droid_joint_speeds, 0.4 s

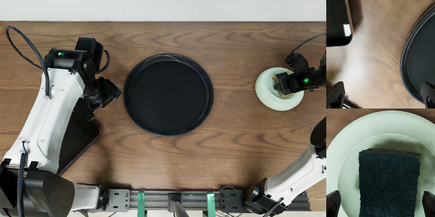R joints -29 121 91 -48 -16 -46, 415 -425 67, 29 13 -95, 34 -94 -3, 79. L joints -5 93 82 -81 1 -50, 281 225 178, -2 -1 -100, 71 -70 -1, 76. Camera 64 36 787, 33 1 -94, 1 -100 0

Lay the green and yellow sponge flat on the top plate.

[-0.12, -0.19, 0.41, -0.63, -0.03, -0.10, 0.17, 0.00, 0.00, 0.00, 0.00, 0.00, 0.00, 0.20]
